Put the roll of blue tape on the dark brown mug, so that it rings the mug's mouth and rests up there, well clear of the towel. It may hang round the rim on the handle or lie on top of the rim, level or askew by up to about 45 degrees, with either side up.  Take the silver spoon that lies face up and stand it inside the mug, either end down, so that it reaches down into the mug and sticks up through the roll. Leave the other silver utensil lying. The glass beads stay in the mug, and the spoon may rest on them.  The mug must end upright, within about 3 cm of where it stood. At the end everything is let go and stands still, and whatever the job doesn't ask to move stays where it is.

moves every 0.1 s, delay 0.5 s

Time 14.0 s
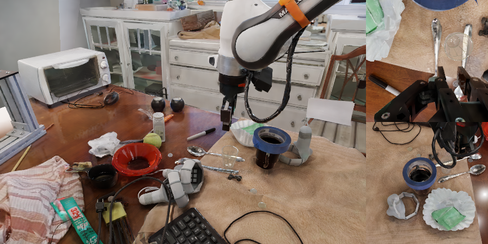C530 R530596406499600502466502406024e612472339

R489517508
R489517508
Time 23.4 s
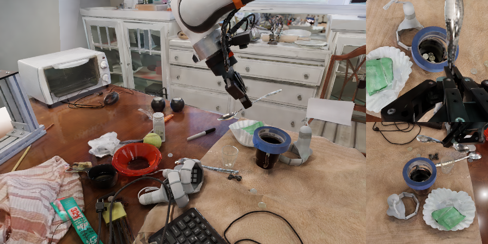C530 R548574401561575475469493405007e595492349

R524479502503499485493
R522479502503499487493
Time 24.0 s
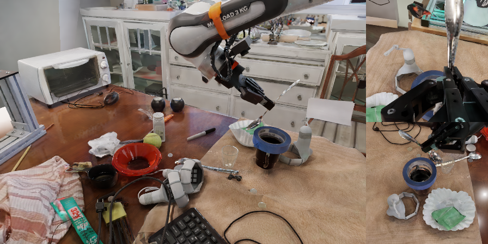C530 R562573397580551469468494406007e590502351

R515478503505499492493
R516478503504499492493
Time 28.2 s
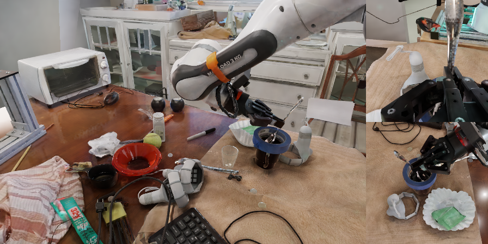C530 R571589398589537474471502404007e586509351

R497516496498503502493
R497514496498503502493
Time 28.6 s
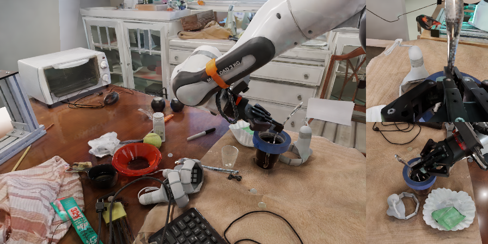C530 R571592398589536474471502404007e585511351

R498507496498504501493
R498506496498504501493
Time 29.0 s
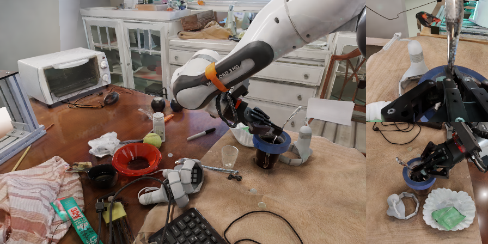C530 R570595398589537474472502404007e585512351

R499502498
R499500498
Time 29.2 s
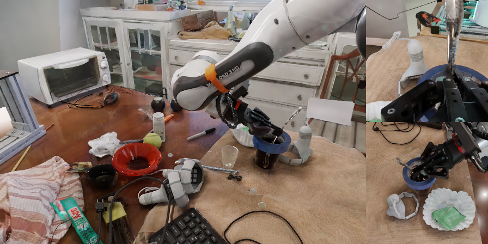C530 R570595398589537474472502404007e585512352

R500499498
R500498498
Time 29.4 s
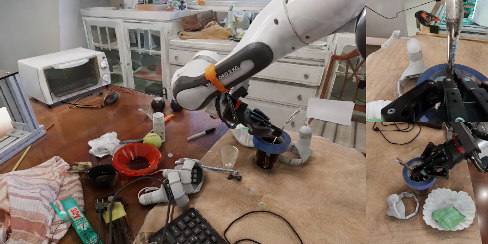C530 R570596397589537473470501405007e585513352

R501498499
R501498499
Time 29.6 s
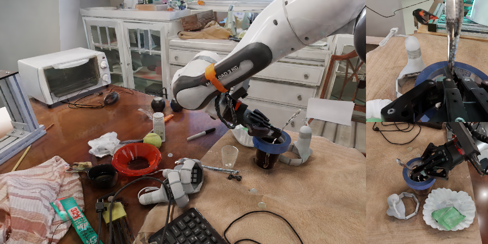C530 R570597397588538471469500405007e585513352

R501498499
hold
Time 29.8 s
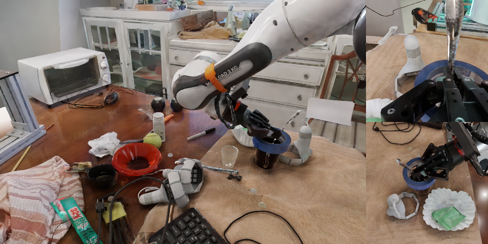C530 R570597397588538471469500405007e585513353

hold
hold
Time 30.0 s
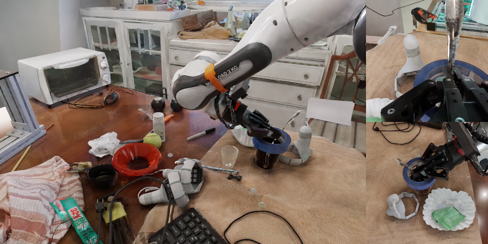C530 R570597397588538471469500405007e585513353

R500499500500500500514
R500499500500500500511
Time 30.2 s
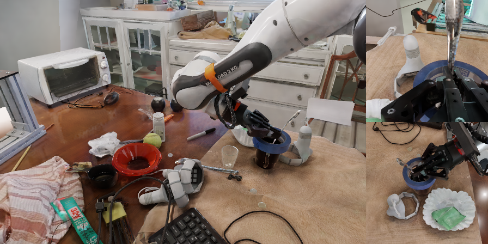C530 R570596397588538471468500405007e585513353

R500499500500500500511
hold
hold
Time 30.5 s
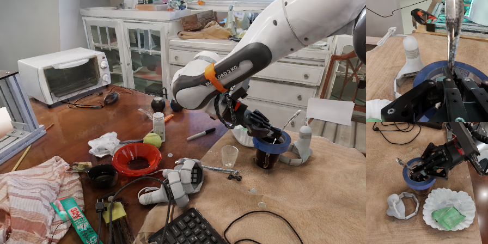C530 R570596397588538471468500405007e585513353

hold
hold
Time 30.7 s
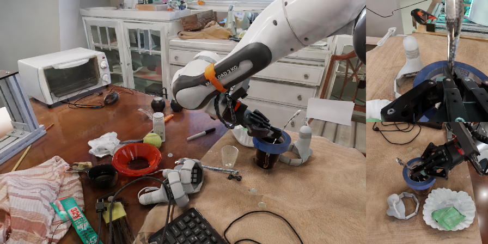C530 R570596397588538471468500405017e585513353

hold
hold
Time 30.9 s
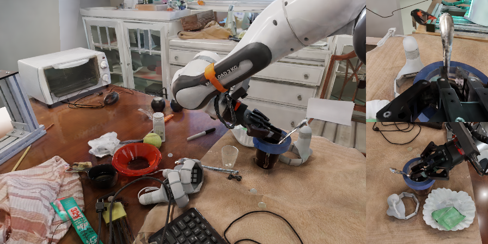C530 R570596397588538471468500405018e585513353

hold
hold
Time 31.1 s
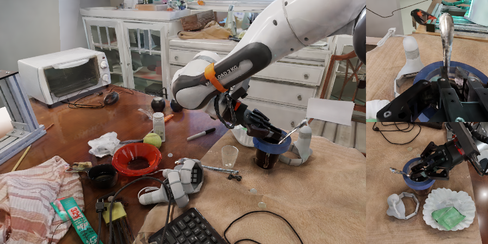C530 R570596397588538471468500405018e585513353

R496488502
R492476503
R484460506502499506540
R477450508503499511540
R476448508504498516540
R477449507504499518538
R482462504503499516528
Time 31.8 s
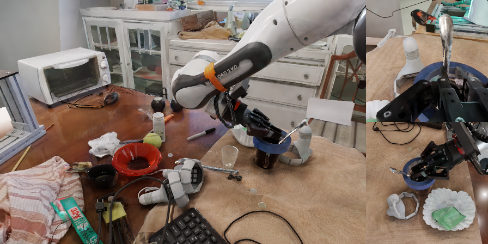C530 R569594397588537470468501405018e585513353

R487475504502498514519
R494491502501498509509
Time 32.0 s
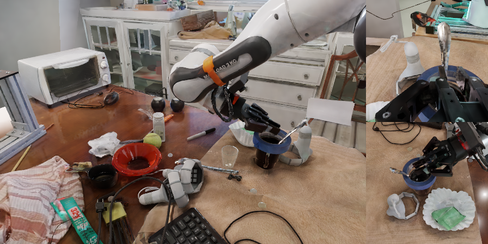C530 R566589398586541471468502405031e586511352

R500502501500498505500
R503508500499498502500
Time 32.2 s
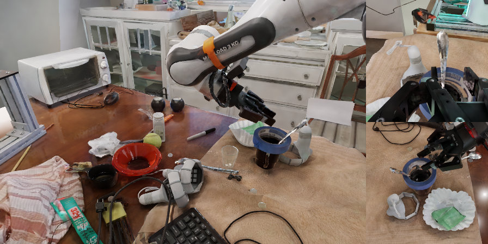C530 R562580399583549472467502406051e588506351

R503509500499498502500
R502507500499498502500
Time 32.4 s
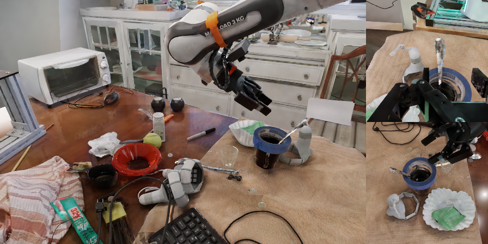C530 R559573400579556473467502406070e589502350

R502506500499498502500
R502503500
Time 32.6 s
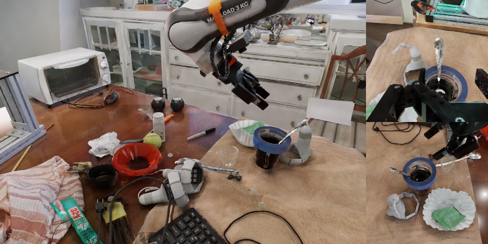C530 R558571400577558474467502406070e590500349

R502501500
R502499500
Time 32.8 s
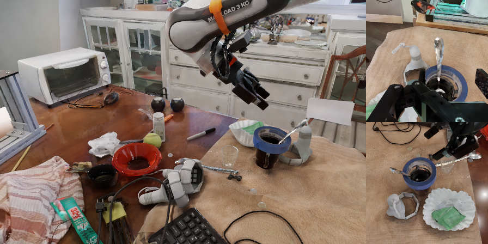C530 R559572400578558474467502406070e590499349

R501498501
hold
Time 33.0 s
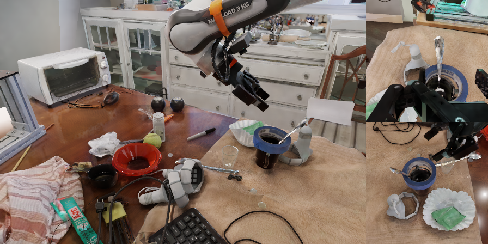C530 R558573400577558474468501405070e591499349

hold
hold
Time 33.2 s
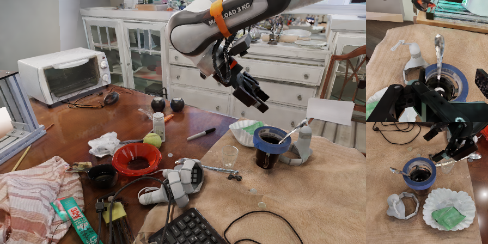C530 R559574400577558475468501405070e591498349

hold
hold
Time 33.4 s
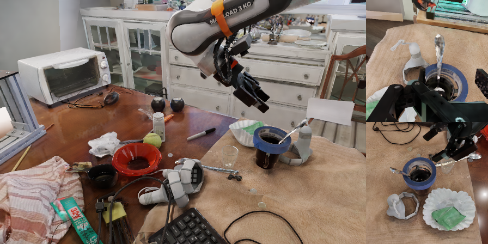C530 R559574400577559475469500405070e591498349

hold
hold
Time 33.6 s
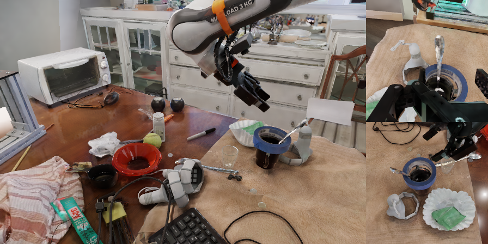C530 R559573400577559475469500405070e591497349

hold
hold
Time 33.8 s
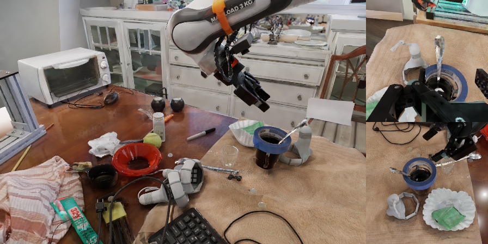C530 R559573400577559475469500405070e591497349

hold
hold
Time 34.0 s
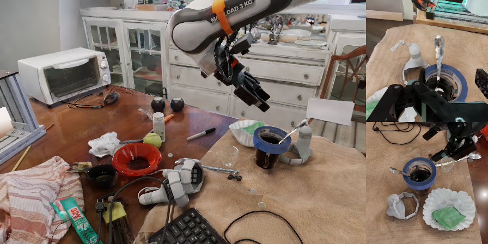C530 R559573400577559475469500405070e591497349

hold
hold
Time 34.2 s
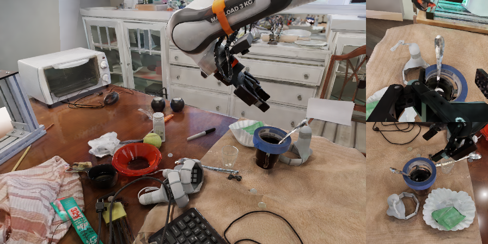C530 R559573400577559475469500405070e591497349

hold
hold
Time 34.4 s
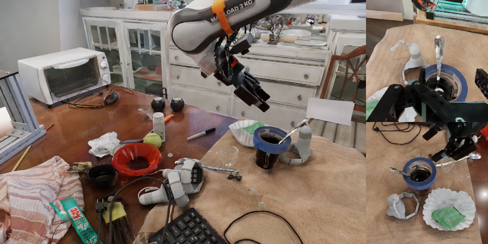C530 R559573400577559475469500405070e591497349

hold
hold
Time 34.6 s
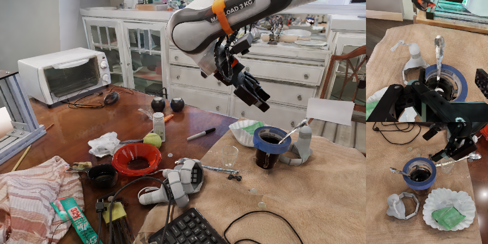C530 R559573400577559474469500405070e591497349

done
